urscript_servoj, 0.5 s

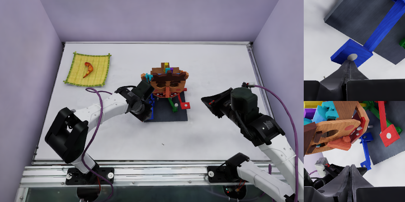R joints 29 43 51 -37 10 75, 237 -168 252, 83 26 -50, -34 -48 -81, 0. L joints -42 91 63 -43 -5 -90, 247 55 81, 29 -15 -95, 71 -63 32, 0. Camera -164 54 954, 49 -2 -87, -2 -100 1
servoj([0.5031, 0.7503, 0.8826, -0.6503, 0.1743, 1.3053]) # right
rq_move(255) # right
servoj([-0.7367, 1.5847, 1.0978, -0.7471, -0.0888, -1.5766]) # left
rq_move(255) # left

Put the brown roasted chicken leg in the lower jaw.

servoj([-0.7269, 1.5583, 1.1409, -0.7926, -0.0949, -1.5661]) # left
